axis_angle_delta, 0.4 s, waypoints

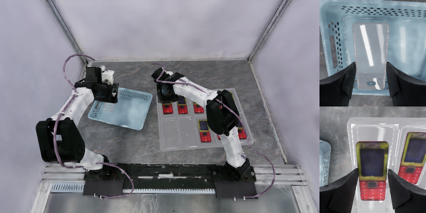R 379 6 71, 42 5 -91, 8 -100 -2, 55. L 355 309 122, 51 -10 -85, -20 -98 0, 60. Camera -111 18 857, 50 3 -87, 1 -100 -3

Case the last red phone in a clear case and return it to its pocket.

right position: -2.2 -0.5 4.2; rotation: 0.73 0.67 -0.14 11.3; gripper: 4.0
left position: -2.2 -2.6 5.3; rotation: -0.24 -0.76 -0.60 10.0; gripper: 4.4
